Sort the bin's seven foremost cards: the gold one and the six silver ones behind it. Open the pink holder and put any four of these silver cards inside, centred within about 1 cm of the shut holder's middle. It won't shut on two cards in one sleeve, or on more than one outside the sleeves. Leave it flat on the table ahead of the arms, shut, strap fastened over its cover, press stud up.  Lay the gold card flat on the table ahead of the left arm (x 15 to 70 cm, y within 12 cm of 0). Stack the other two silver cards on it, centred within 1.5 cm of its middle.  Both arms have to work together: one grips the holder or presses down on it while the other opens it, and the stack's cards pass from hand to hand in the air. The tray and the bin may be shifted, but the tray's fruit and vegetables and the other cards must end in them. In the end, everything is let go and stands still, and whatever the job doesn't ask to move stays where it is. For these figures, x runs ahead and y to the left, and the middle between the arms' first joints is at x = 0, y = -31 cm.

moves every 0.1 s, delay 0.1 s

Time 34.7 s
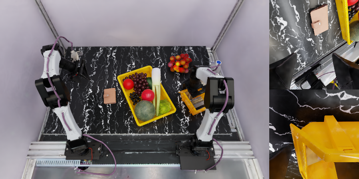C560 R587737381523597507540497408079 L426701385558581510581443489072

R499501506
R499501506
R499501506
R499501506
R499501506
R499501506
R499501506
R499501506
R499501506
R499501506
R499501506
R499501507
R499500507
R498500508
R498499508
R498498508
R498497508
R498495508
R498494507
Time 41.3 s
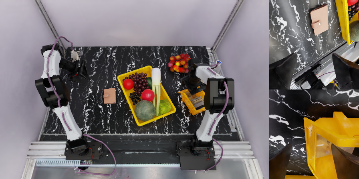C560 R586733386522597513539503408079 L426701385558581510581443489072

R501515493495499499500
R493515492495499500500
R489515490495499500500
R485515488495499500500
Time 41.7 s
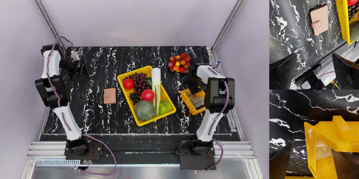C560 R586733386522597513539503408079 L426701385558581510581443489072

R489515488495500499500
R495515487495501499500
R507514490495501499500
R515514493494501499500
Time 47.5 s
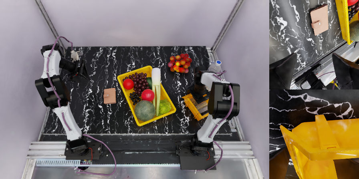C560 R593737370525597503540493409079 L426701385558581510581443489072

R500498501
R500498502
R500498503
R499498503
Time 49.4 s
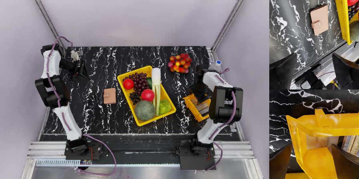C560 R593729368526597505543493410079 L426701385558581510581443489072

R497498509503498502500
R497498510503498502500
R497499510504499502500
R497499510504499502500
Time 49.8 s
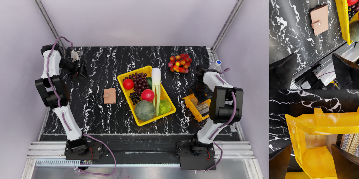C560 R593729368526597504543493410079 L426701385558581510581443489072

R497500508503499502500
R497500506502499502500
R497500506502500502500
R498500505
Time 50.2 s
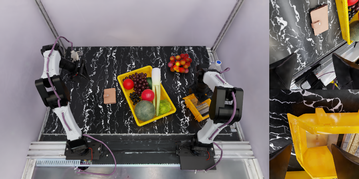C560 R593729368525597505544494410079 L426701385558581510581443489072

R499501503
R500502502
hold
hold
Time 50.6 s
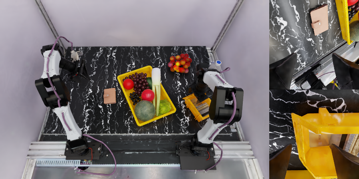C560 R592728369524597507544496410079 L426701385558581510581443489072

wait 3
R501494498500500500493 L504504499499499502500
R502487497501500501493 L508508498498498504500
R503476494503500502482 L513514497497497507500
R504466491504500503487 L517515496497496509500
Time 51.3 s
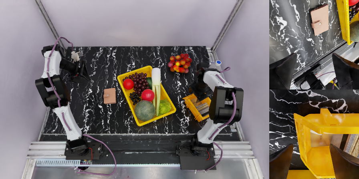C560 R592728370523597508544497410071 L427703385558581508582443492072

R502456488506499503475 L520514497498495512494
R500450488507497503483 L521514499499494515494
R482454490507492504479 L522518500499493517492
R467459492506487505490 L524523500499492519495
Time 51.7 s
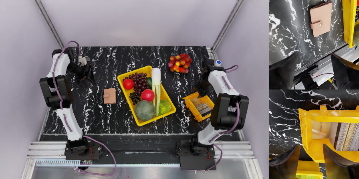C560 R593716370521596516544506410043 L435710382551586503586450496067

R447467496506480506487 L527528499498490521493
R432471500506475507493 L529530499499489523495
R426473503507474508489 L525530502500489521494
R427472505507475508493 L519529504502489520500
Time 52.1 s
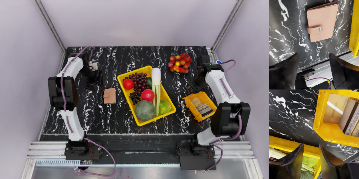C560 R578706371512596527559515421029 L446719377535594497594465502059

R429472505508477508489 L508524508504490514500
R430472506508479509493 L500523509505492510500
R433476505506481509489 L495520510505494506500
R435479506505483509493 L495518509504496505500
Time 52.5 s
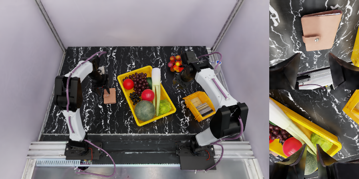C560 R556697374497593537575527440017 L451727377524597498597476507057

R438485505504485509492 L496513508503497504500
R440488503503486509500 L496510506502497503500
R443491500503487510500 L495508504501497503500
R445492500504489510500 L495508502500498503500
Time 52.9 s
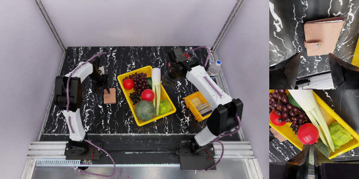C560 R535691375482590539583536456006 L451728378523597502597477508057

R446495497504489511494 L496508501500498503500
R447496494504489511494 L496508501500498503500
R448499492504489511500 L496507501500499503500
R450502490504490511500 L497505501
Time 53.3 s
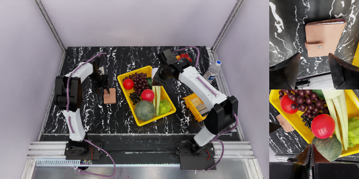C560 R523691372472588539584542466000 L450729378522598502597478509057

R454507487503490510500 L499504501
R458514483502491509500 L500502500
R462518480501491508500
R464518479501491508500
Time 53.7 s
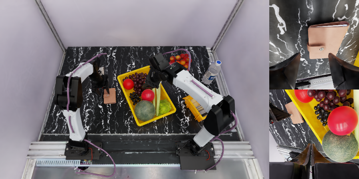C560 R510692368461584538583550476000 L450730379520598502597480509057

R465514480502491509500
R467512481502492509500
R469510482502493509500
R471508483502493509500
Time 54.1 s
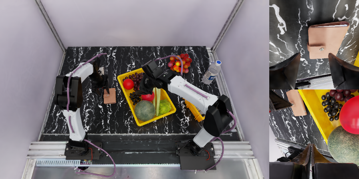C560 R501697362453582534583554484000 L450730379520598502598480509057

R474507484501494508500
R476508485501494508500
R478508486501495507500
R480510486500495506500
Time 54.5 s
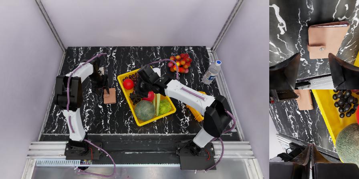C560 R494698358447578532580559489000 L450730379520598502598480509057

R482509487500495505500
R483509488500496505500
R488510491499497503500
R492511493499498502500
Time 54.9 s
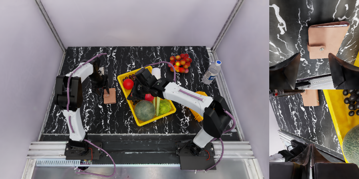C560 R490699355442576531578562493000 L450730379520598502598480509057

R495510495
R497509496
R497509495
R498510495
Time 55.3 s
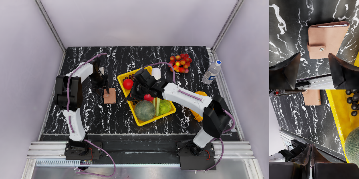C560 R489699355442575531578563494000 L450730379520598502598480509057

R498508495
R497504497
R498501499
hold
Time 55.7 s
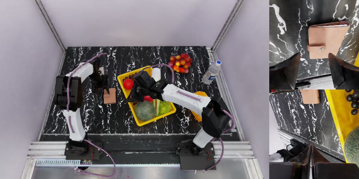C560 R488701353441575530577563494000 L450730379520598502598480509057

hold
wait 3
L502503499
L505505498500501499500
L507507498
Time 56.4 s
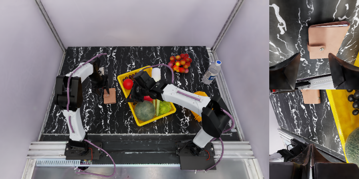C560 R488701353441575530577563494000 L450731378520598502598480510057

L509507499501502498500
L509505502502502498500
L507503503
L505504504
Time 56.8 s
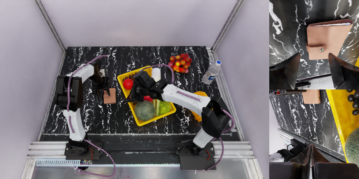C560 R488701353441575530577563494000 L451733377521598500597479509057

L504507504
L504510503
L504511503
L504509504
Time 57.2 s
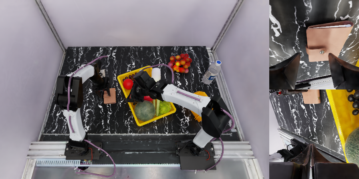C560 R488701353441575530577563494000 L451734377521598501597479509057

L504505504
L504503505
L504501504
L504501503501501499471
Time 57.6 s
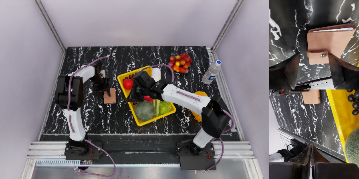C560 R488701353441575530577563494000 L451736377521598501597479509057

L504501503501501499471
L503501503501501500479
L501502503501501500491
L501501503501501500491
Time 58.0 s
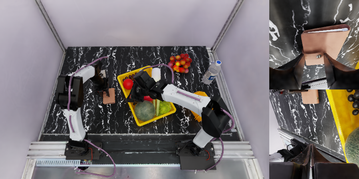C560 R488701353441575530577563494000 L452736377522598501597478508037

L501501502501501500491
L501501502
L501501502
L501501502
L501501502
L501501502
L501501502
L500501502
L500501502
L501501502
L501501502
L500501502
L500501502
L501501502
L497496500
L494491497500502500490
L483491489500503501490
L472492481500505501490
R494502500 L461492472500505501490
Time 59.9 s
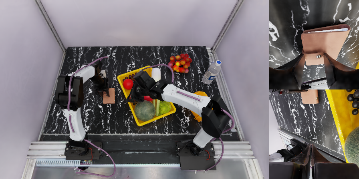C560 R488702353441575530577563494000 L452735377523597501597477506037

R488505500500499501500 L453493465499505502490
R479509500 L446493460497504504490
R471512500500498502500 L446493458497503504490
R462513502500498503500 L448494457496503505490
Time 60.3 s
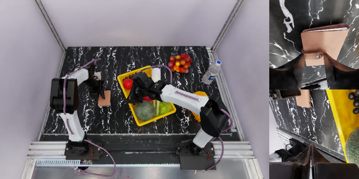C560 R486704352442576527578562494000 L443735372526596504597474500038

R456508505502498505500 L448494455496502505490
R448504509504499508500 L450494455495501505490
R443503510505499509500 L450494453495500505490
R441505510505500509500 L454495454494500505490
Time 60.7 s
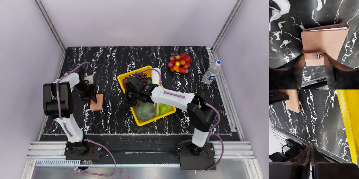C560 R477713349442578523579561496000 L431735365526596505597474498038

R440506511504500508500 L458496455494500505490
R442505511504501508500 L470500462493500504490
R444504511504501508500 L479503467493500504490
R448503510504501508500 L485503471492500504490
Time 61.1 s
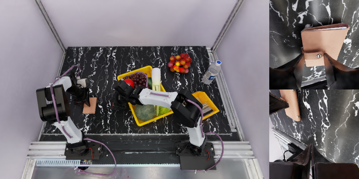C560 R462720349439576521578563498000 L423735360526596507597474498038

R450503509504501508500 L487503472492500504490
R452502509504502507500 L487503472491500504490
R455502508504502507500 L487503472491499504490
R457501508504502507500 L487503472491499504490
